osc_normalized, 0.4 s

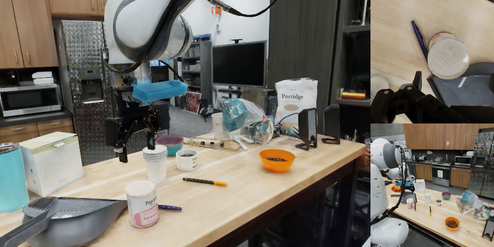R 476 271 173, 0 0 -100, -28 96 0, 88. Camera -26 522 390, 76 -60 -25, -63 -78 -4

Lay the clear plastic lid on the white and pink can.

done
